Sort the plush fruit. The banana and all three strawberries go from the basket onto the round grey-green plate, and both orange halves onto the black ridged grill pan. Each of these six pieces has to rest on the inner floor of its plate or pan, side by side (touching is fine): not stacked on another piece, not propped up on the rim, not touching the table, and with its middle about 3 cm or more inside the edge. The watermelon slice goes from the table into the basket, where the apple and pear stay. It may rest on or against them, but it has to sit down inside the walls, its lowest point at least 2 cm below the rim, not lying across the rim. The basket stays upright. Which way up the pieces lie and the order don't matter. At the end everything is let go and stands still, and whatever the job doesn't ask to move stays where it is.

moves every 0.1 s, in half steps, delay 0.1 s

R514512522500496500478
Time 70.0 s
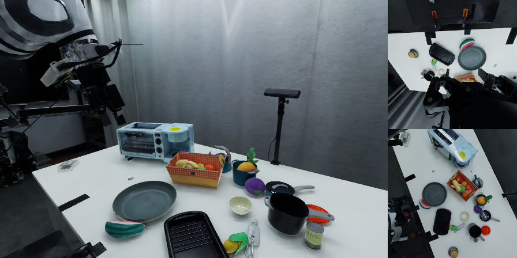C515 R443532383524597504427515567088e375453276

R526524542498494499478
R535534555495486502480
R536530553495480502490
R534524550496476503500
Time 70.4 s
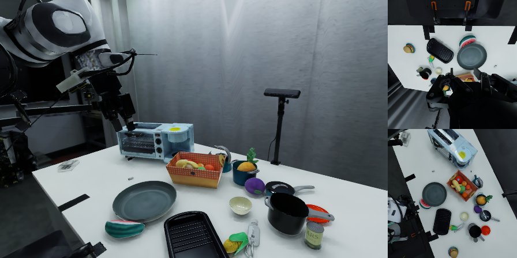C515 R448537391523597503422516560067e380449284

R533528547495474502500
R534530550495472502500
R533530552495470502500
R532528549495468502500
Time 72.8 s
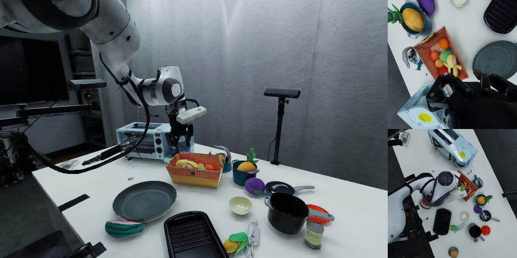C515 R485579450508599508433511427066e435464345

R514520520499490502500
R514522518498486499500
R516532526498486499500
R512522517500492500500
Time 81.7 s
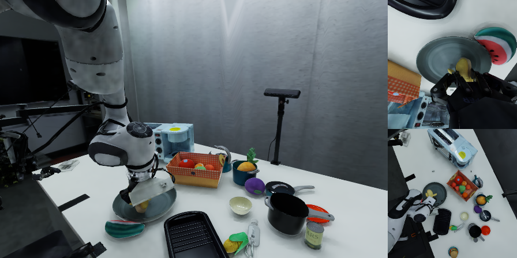C515 R443613410480591536418504444037e444461332

hold
hold
R500498500500500500518
R500498500500500500518
R504480491500500500518
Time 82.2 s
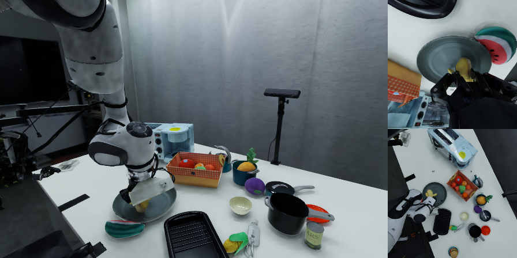C515 R443612410480591536418504443040e443460331

R508462484500500500512
R516430477
R519414476
R530428503495502502500
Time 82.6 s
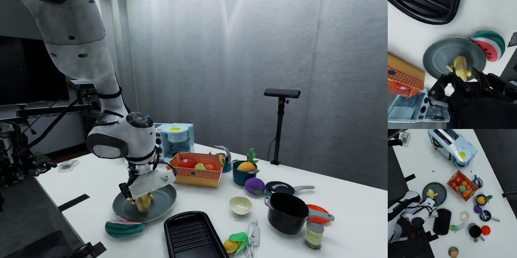C515 R446603407480591536418505444055e434454327

R534452530490504502500
R539478552488506503500
R542482552488508501500
R538482554487508500500
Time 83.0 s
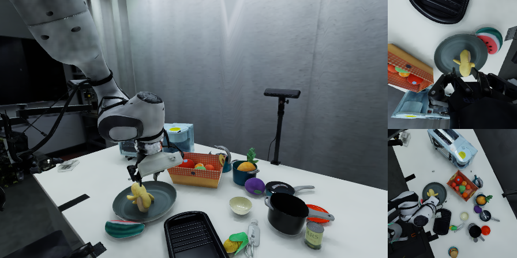C515 R454592414481593531415500447055e426450325

R534484557487506500500
R538490559484506501500
R541492558484508501500
R538494559483510498500
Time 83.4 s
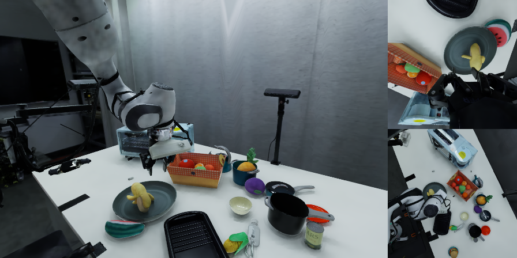C515 R460589425482595524413495451055e431454329

R535494560484510497500
R537496561483508498500
R539498561485508499500
R542500560485508499500
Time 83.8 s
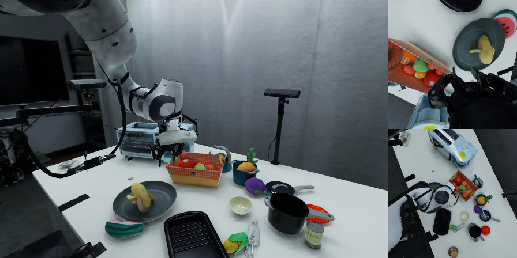C515 R469587439484598513409490459055e438461338

R537502561484508497500
R536504562484508497500
R536506562487508496500
R524506536492504498500
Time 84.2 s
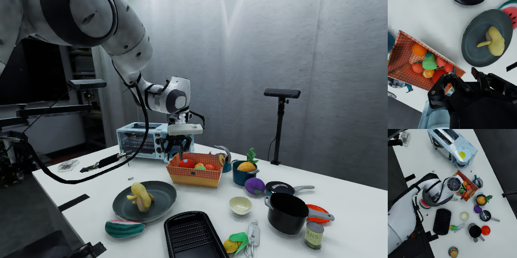C515 R475588451486599504407488465055e442470348

R521510530494502499500
R521510530493504496500
R521512539493504496500
R512510526495502497500
